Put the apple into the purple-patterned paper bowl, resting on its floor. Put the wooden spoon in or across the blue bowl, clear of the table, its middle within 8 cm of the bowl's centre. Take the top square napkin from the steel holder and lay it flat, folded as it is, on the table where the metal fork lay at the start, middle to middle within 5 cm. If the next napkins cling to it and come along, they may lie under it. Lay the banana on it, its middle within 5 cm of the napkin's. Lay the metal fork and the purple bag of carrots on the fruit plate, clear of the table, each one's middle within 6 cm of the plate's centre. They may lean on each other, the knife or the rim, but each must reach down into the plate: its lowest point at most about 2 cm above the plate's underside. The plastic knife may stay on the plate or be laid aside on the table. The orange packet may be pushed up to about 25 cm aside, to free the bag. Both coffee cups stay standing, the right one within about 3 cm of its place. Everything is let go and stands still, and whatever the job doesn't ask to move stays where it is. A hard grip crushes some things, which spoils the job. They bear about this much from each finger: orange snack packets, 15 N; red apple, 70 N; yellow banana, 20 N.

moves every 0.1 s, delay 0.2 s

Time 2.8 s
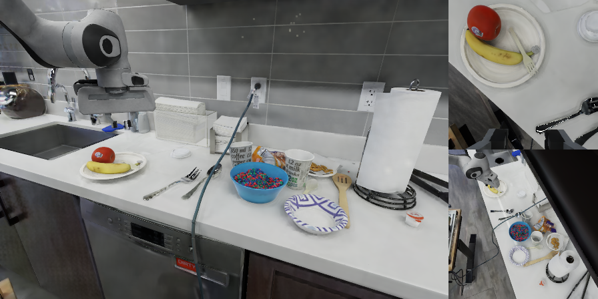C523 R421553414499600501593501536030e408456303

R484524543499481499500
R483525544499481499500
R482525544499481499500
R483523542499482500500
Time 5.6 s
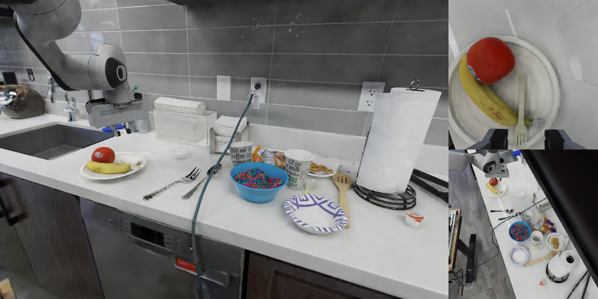C523 R406570445500600499565500576030e413472335

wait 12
R500504499500500500496
R499508499
R498521500501501501500
R496534500
R494548501501502501500
R494554503501503500500
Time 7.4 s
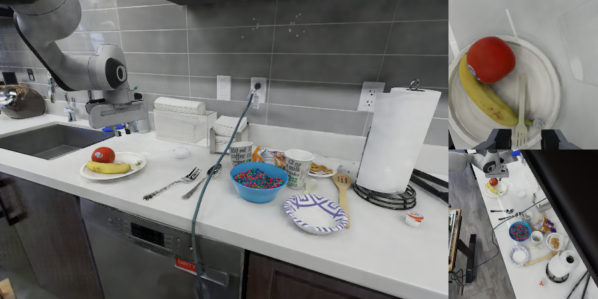C523 R406571444500600499565501576024e413473335

R494548504501503500500
R495542504501504500500
R496535505502503500500
R497529505502503499500
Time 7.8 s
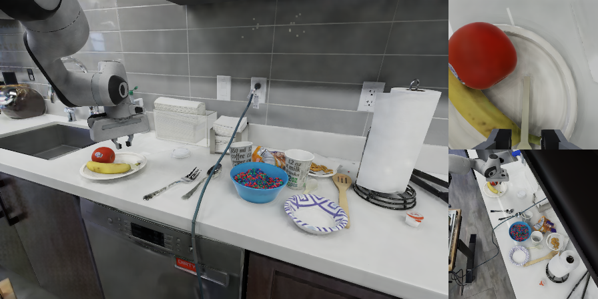C523 R405583444499600499565502576024e414477339

R498524504502503499500
R498522504502503499500
R499520504502503499500
R499519504502503499500
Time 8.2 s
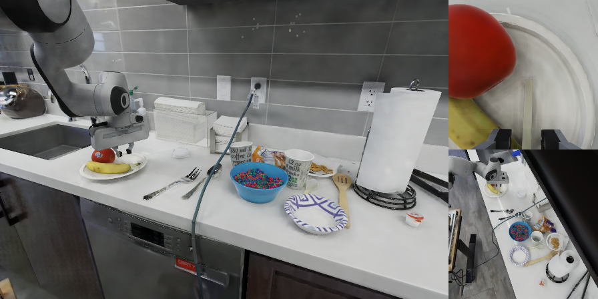C523 R404590444498600499565502576024e414480342

R499518503501503499500
R499517503501503499500
R499516504501503499500
R500516505502503499500
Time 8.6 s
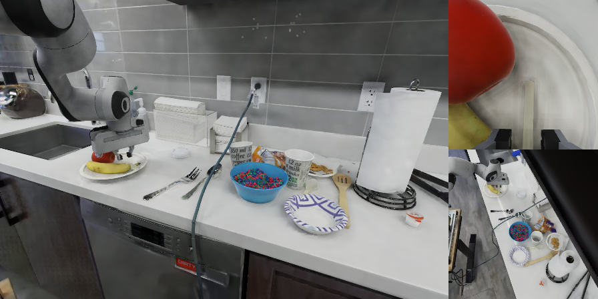C523 R404594444498600499565502576024e414481343

R500514505502503498500
R500512505502503498500
R499510505502503499495
R499508505502503499495
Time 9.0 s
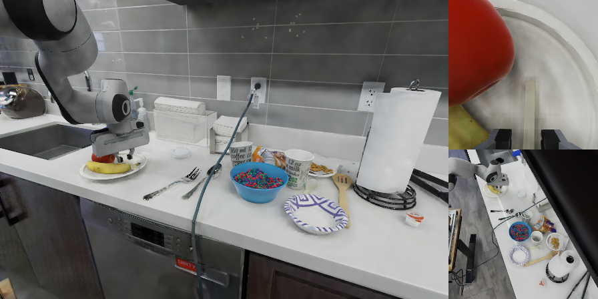C523 R404596444498600499566502575024e415482344

R499508505502503499491
R499508504501502499494
R499506502500501499493
R499503502
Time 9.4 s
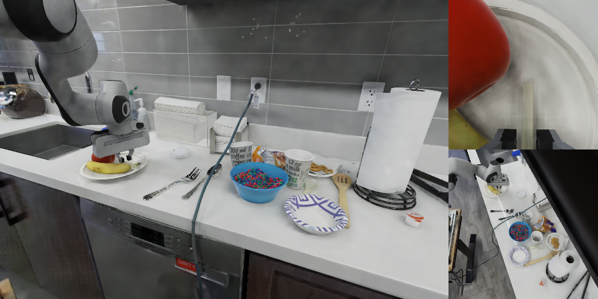C523 R404597444499600500567501574009e414483344

R500500503500500500496
R501499502500500500495
R501499502
hold
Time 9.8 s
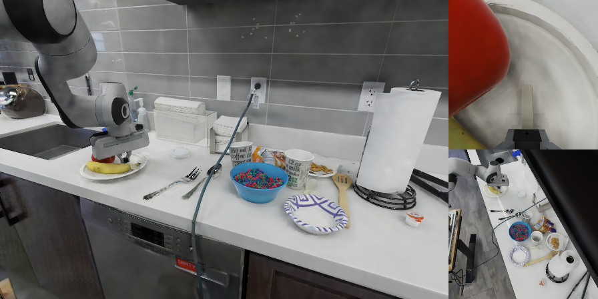C523 R403598445500600500567500574000e413483345

hold
R500500500500500500506
hold
hold
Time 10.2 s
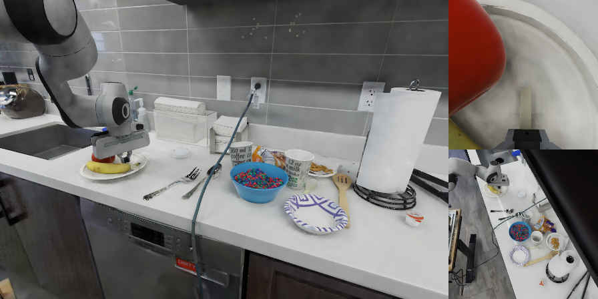C523 R404598445500600500567500574000e413484345

hold
R500499499500500500523
R500499499500500500523
R500499499500500500516
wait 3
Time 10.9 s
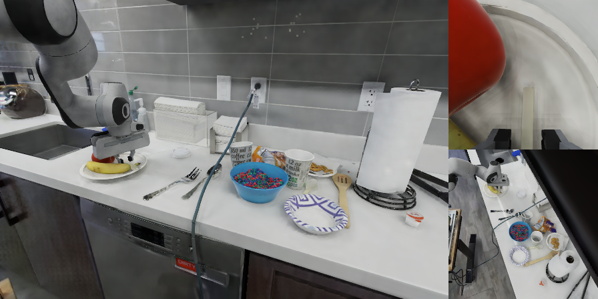C523 R404598445500600500567500574023e414484345

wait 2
R502501497
R503502496
R504504496
R504506496
R504508495
R503509495
R503509496
R502509497
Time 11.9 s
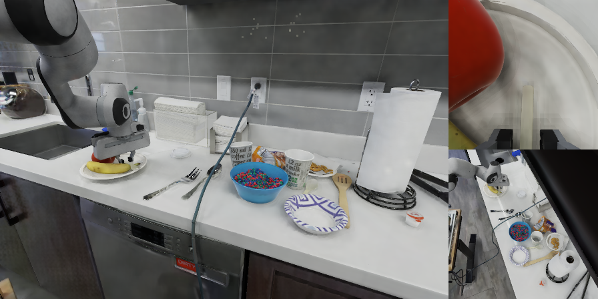C523 R404599445500600500567500574022e414484346

R502507497
R502505498
R502504498
R502503498
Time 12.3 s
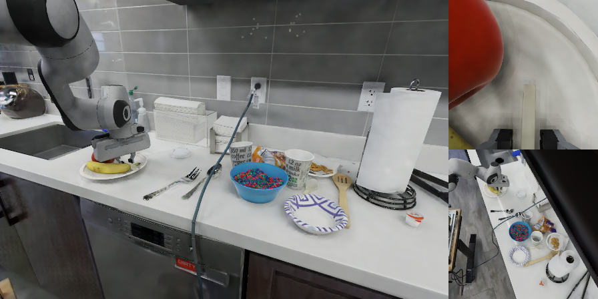C523 R404600445500600499567501574022e414485346

R502503498
R502503497
R501502497
R501501498
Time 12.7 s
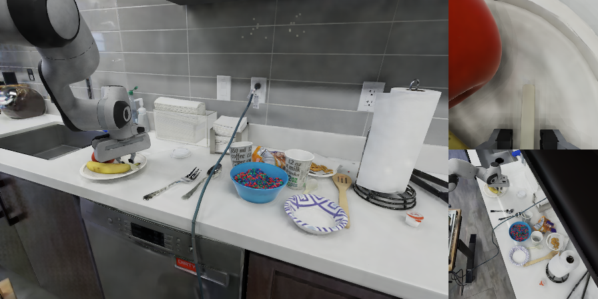C523 R405601445500600500567500574022e414485346

hold
hold
R500500499499500500495
R500500499499500500495
R500500499499500500491
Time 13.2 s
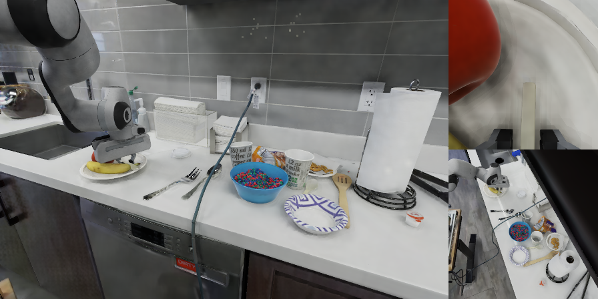C523 R405601444500600500567500574021e414485346

R500500499499500500495
R500500499499500500494
R500500499499500500495
R500500499499500500495
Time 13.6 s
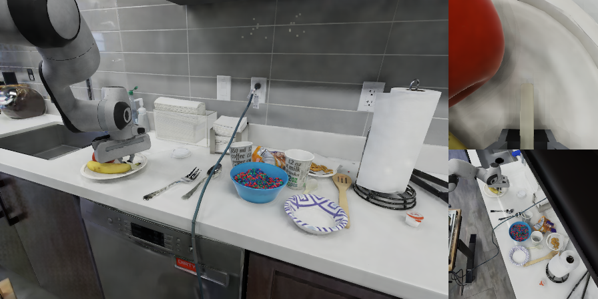C523 R405601444500600500567500574009e414485346

R500500499499500500495
R500500499499500500506
hold
hold
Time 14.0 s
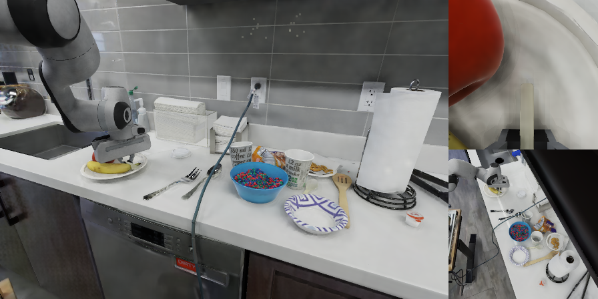C523 R405601444500600500567500574009e414485346

hold
R500495499
R500491500
R503479506
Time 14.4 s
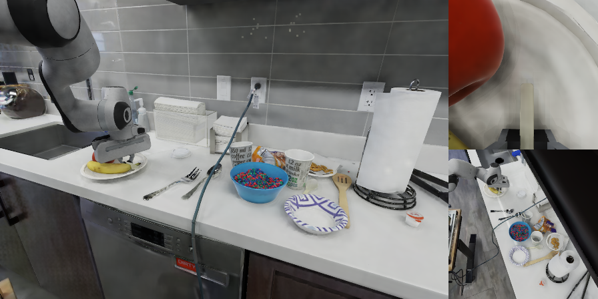C523 R405601444500600500567500574009e414485346

R506468512
R514460528
R520456540
R524469548502499502500
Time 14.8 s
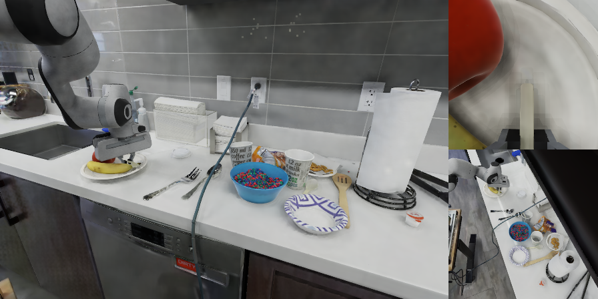C523 R406598444501600498568501573009e414484345

R524485552502498503500
R520501550502498503500
R515517545502498504500
R510524539502498503500
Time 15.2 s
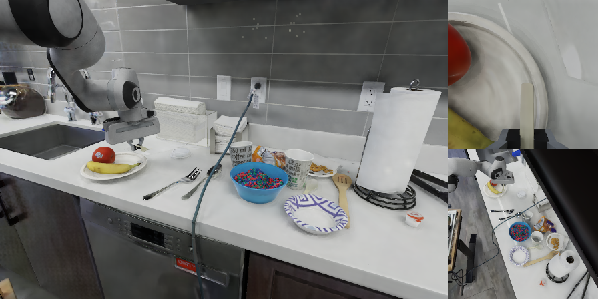C523 R414587454502600498569500573009e416486346

R507524533502498503500
R505519529502498502500
R503514524502498502500
R501509520502497501500
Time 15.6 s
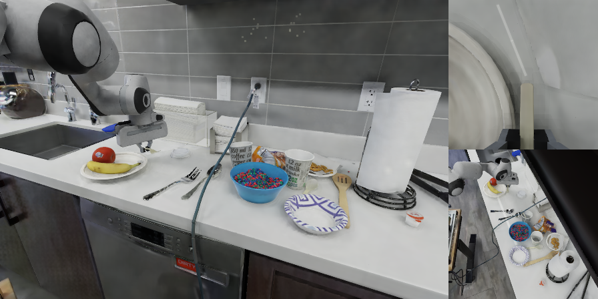C523 R419594461501600498569501572009e418495352

R499507516502497501500
R498507514502497501500
R498506513502497501500
R498506513503497501500
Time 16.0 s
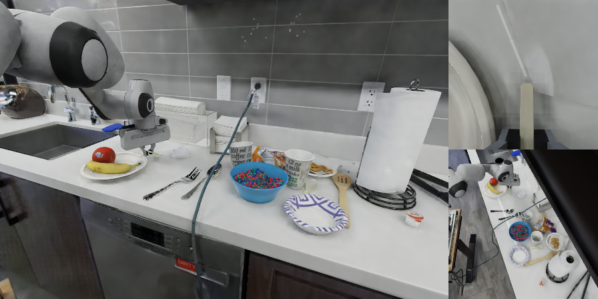C523 R420598464500600497569502572009e419500355

R498506512503497500500
R497504512503497500500
R497502513503497500500
R497500513503497500500
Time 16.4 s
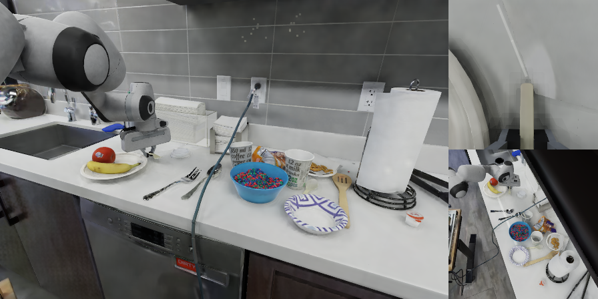C523 R420600464499600497569503572009e419502355

R497499513504497500500
R497499513503497500500
R497499513503497500500
R497499511503498500500
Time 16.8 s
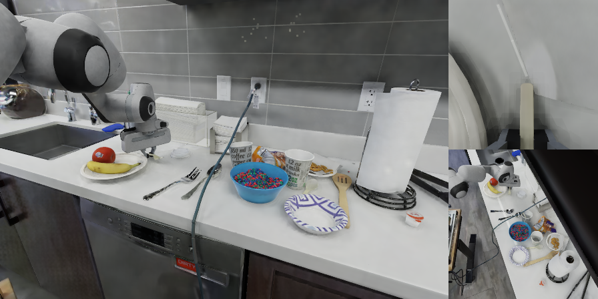C523 R420601464499600497569503572009e419502356

R498501508
R498501505
hold
hold
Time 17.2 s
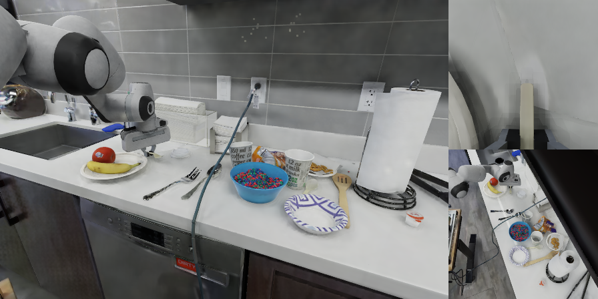C523 R419601467500600499567501574009e418504356

hold
hold
hold
hold
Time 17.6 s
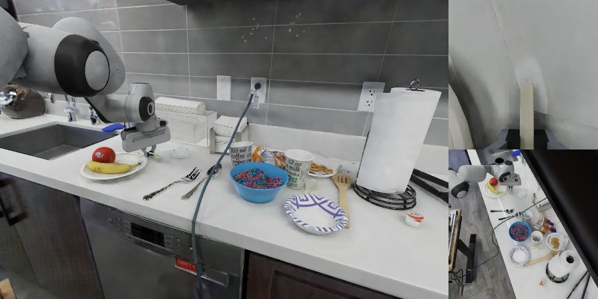C523 R419601467500600500567500574009e418504357

hold
hold
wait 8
R500499498500500500522
R500499498500500500522
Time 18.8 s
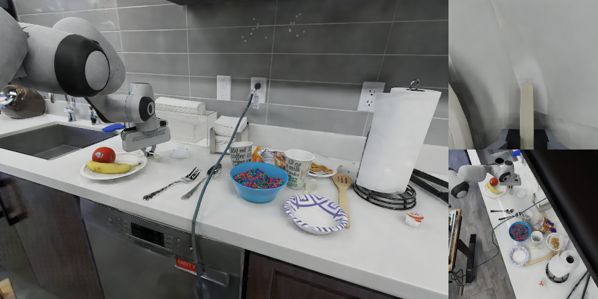C523 R419601467499600500568501574009e418504357

R500499498500500500515
R500500498
R500500498
R500500498
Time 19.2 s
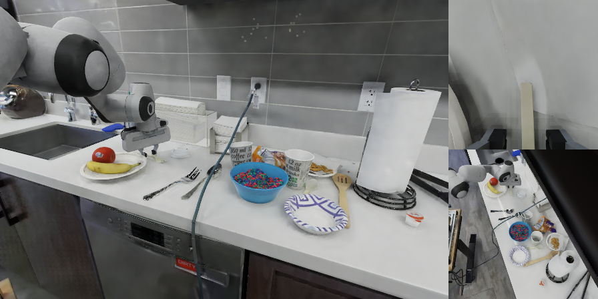C523 R419601467500600500568501574031e418504357

R500500498
R500500498
hold
hold
hold
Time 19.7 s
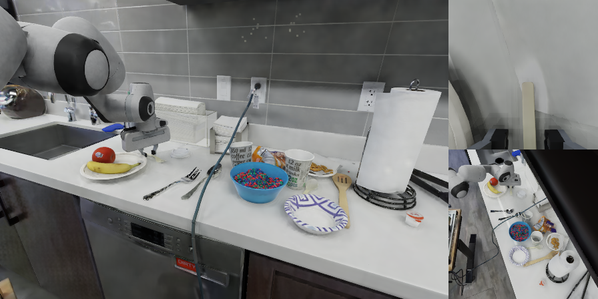C523 R419601467500600499568501574029e418504357

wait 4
R500496500
R500492500
R499480500
R498471499500502500500
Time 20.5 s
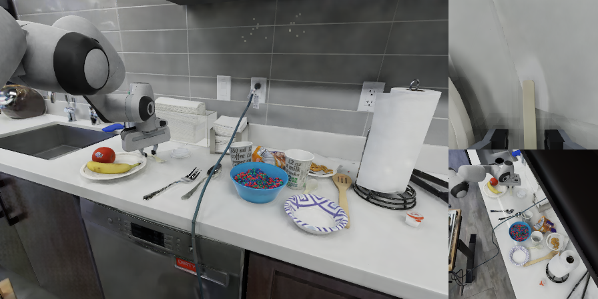C523 R419600467500600500568501574029e418503356

R493461495499506500540
R488456490498510501540
R480456485498517500535
R474458482498522500514
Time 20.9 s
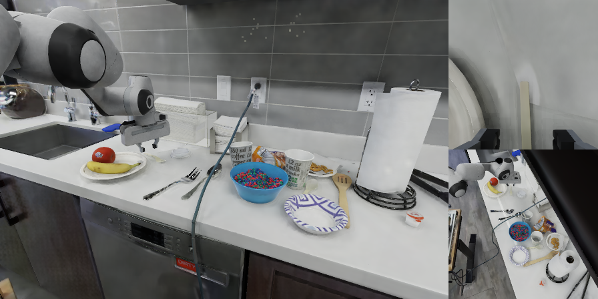C523 R419593468499600501569500573054e417499354

R469462479498525499505
R467466477498527499500
R465473475498528499500
R465478474497528499500
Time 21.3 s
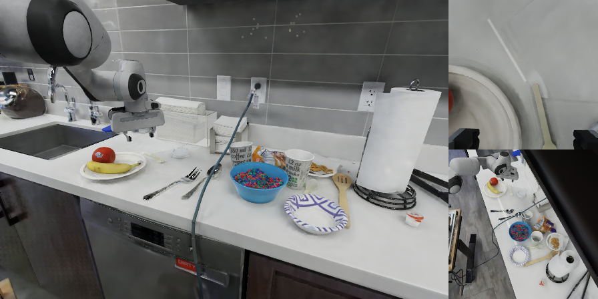C523 R412580464498600502582501558077e415490350

R463487473498528498500
R462493472498528498500
R462497474499527498500
R466499477500524499500
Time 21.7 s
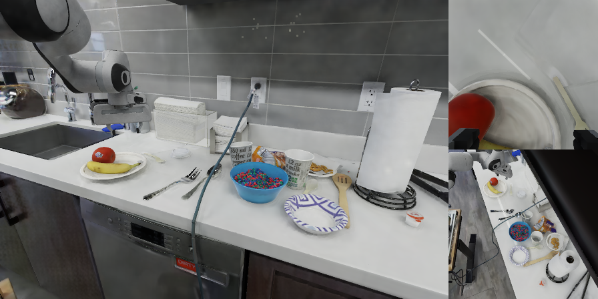C523 R401574458498600500594502534077e410482345

R472499482500521499500
R483498488500515499500
R487498491500512499500
R489498494501511499500
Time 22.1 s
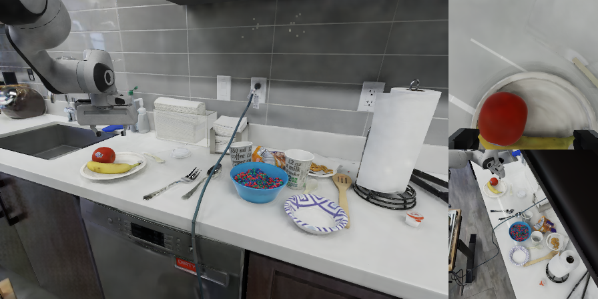C523 R390574451498600499599502513077e405478341

R488498495501511499500
R487498495501510499500
R487498496501509499500
R490498497501507499500
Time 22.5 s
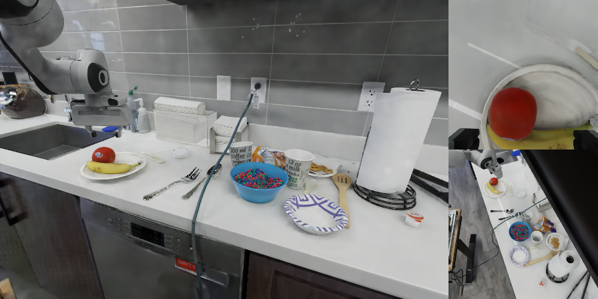C523 R387574448498600500600502504077e404476339

R491498498501507499500
R491498498500508499500
R491497498500507499500
R492497500500506499500
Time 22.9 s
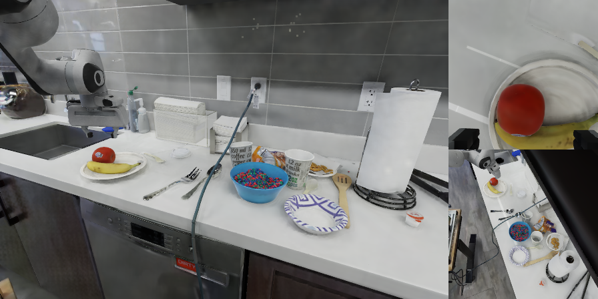C523 R385574447498600500600502499077e403475338

R494497501501504499500
R496497501501504499500
R497498502501503499500
R498498502501503499500
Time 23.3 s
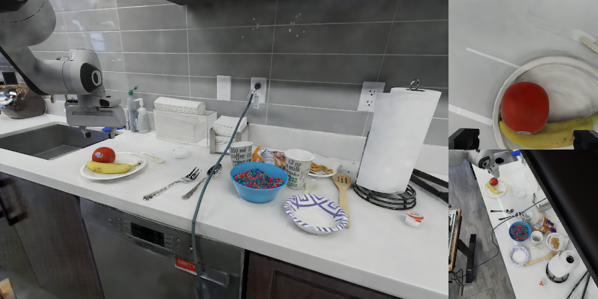C523 R383574446498600500600502496077e402475338

R497498502500503499500
R497498502
R497498502
R499499502
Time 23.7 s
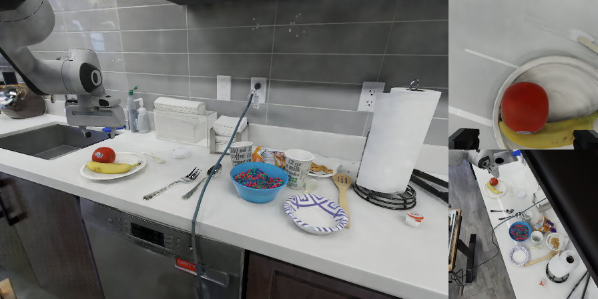C523 R383573446499600500600501494077e402474337

R500499502
R501499502
R501500502
hold
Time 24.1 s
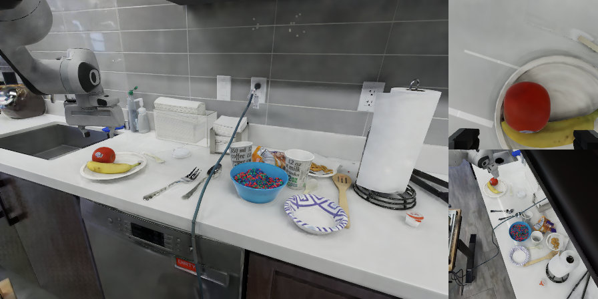C523 R383573446500600500600501493077e401474337

hold
hold
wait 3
R499502501
R499502501
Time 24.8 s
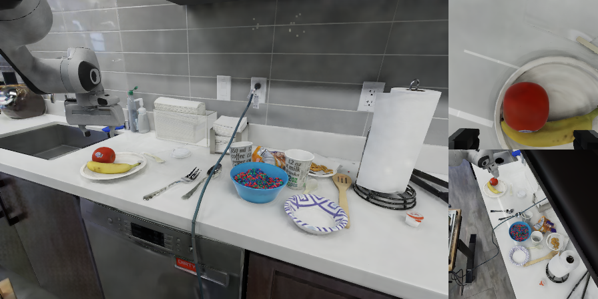C523 R383572446500600500600500493077e401474337

R500506502
R500510502
R501519502
R501526503
R502533504
R502535505
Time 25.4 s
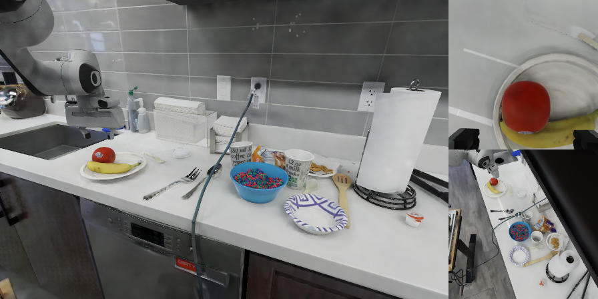C523 R383575445500600499600500493077e401475338

R502527504
R502523504
R502519504
R502516504
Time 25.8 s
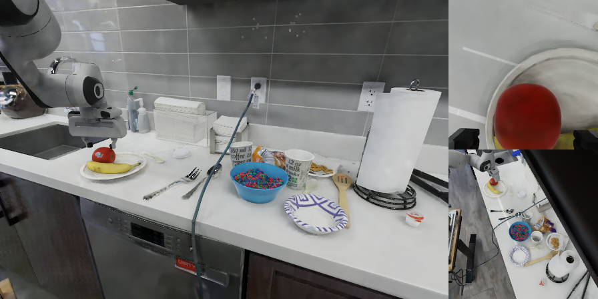C523 R383584446499600498600501493077e401479342

R503512504
R503511503502499499500
R503510503502499499500
R502510504503499499500
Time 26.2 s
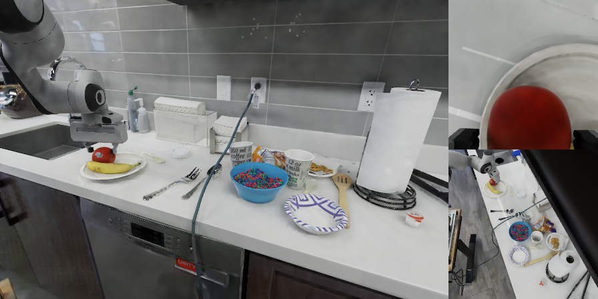C523 R383589446498600498600501493077e401481343

R502511504503499499500
R502510503503499498500
R503509503502499498500
R503509503502499498500
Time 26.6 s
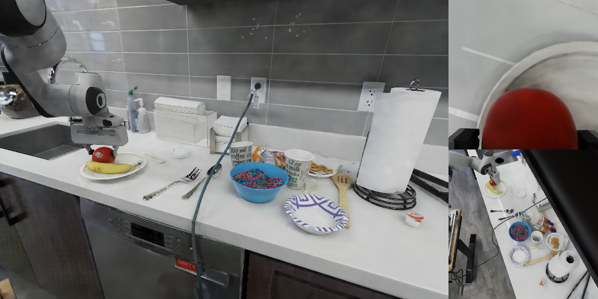C523 R383591446498600498600502492077e401482344

R502506503502499498500
R502504503502498498500
R502503504503498498494
R502502504503498498494
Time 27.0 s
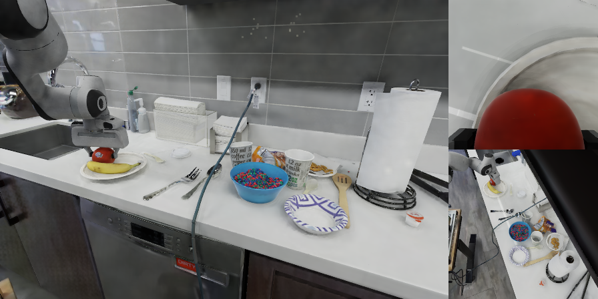C523 R383593446498600497600502492077e401483345

R502502504503498498495
R502502503502498498500
R502502503502498498500
R501502502
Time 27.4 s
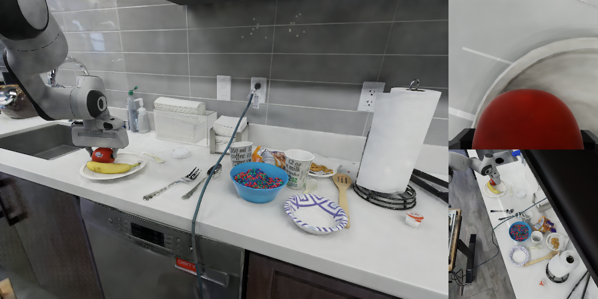C523 R383593446498600498600502493069e401483345

R501502501501500499494
R501502500501500499494
R500501499500500500487
R500501499500500500487
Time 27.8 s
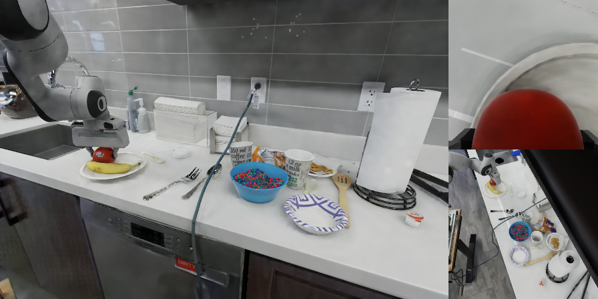C523 R383593447499600500600501494068e401483345

R500501498500501500494
R500501498500501500494
R500501498500501500494
R500501498500501500504
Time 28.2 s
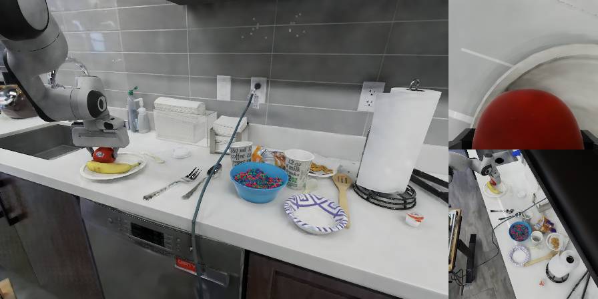C523 R383593447500600500600500494067e401483345

R500501498
R500501498
R500501498
R500501498
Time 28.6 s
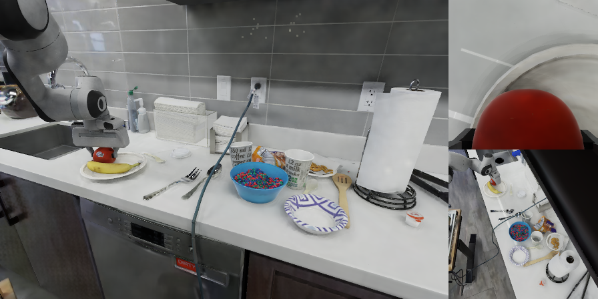C523 R383594447500600500600500494067e401483345

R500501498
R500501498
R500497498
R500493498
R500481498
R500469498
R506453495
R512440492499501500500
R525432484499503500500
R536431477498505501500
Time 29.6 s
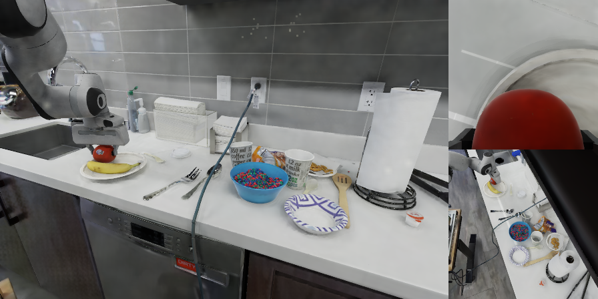C523 R384590448500600501600500493067e401481344

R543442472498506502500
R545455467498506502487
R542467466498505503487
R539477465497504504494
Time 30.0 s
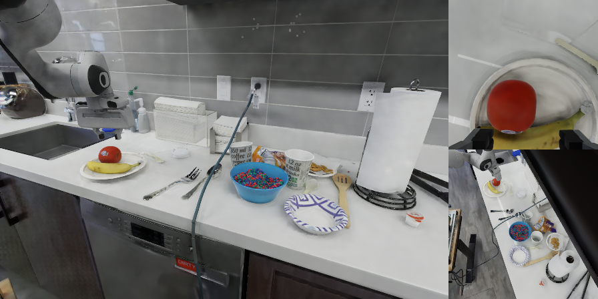C523 R394573446503600502599498488054e404474337

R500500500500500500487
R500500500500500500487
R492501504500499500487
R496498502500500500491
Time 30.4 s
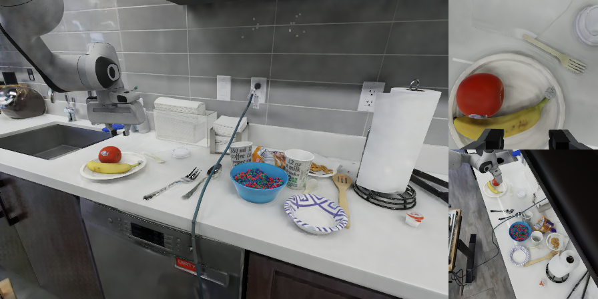C523 R404569441503600502598497482026e407469331

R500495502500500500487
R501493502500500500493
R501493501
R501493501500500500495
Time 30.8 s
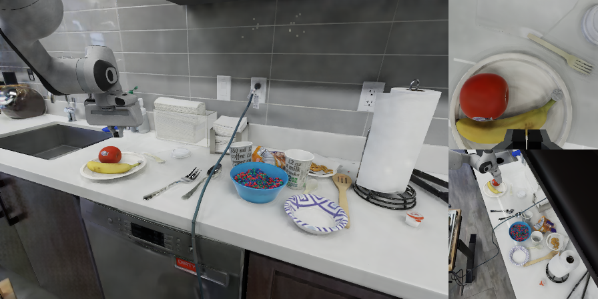C523 R403571442503600502598497483005e406470332

R501493501
R501494501
R501495500
R501496498
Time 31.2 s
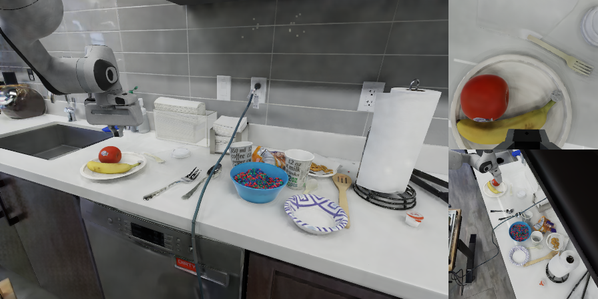C523 R403570442503600503598497483000e406470332

R501498497
R500498497
R500499498
R499499498
